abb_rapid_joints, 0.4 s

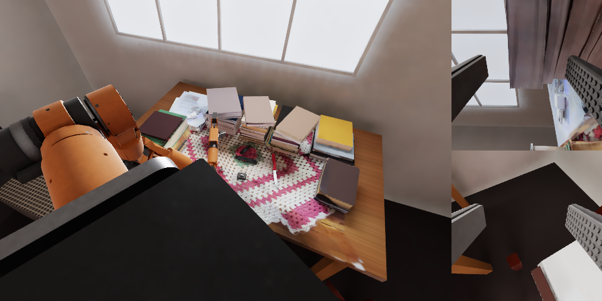R joints 112 -76 -87 -78 18 53 -8, 621 -397 123, 75 0 -66, 1 -100 0, 73. L joints -93 -59 143 -58 65 83 -51, 525 729 140, 65 76 1, 0 1 -100, 72. Torso joints 60. Base. Head 50 49. Camera 31 46 868, 42 50 -76, 77 -63 0
T_ROB_R: MoveAbsJ [112.2,-76.2,-87.0,-78.3,17.5,53.0,-7.6], vmax, fine, tool0;
T_ROB_R: g_MoveTo 72.6;
T_ROB_L: MoveAbsJ [-93.3,-58.9,142.9,-57.7,65.0,82.7,-51.3], vmax, fine, tool0;
T_ROB_L: g_MoveTo 72.1;
Set_torso [60.0];
Set_base [0.0,0.0,0.0];
Set_head [50.0,48.7];

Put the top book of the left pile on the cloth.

T_ROB_L: MoveAbsJ [-96.3,-59.2,142.5,-52.4,65.1,78.9,-53.3], vmax, fine, tool0;
Set_base [-0.1,0.1,0.0];
Set_head [49.9,48.7];
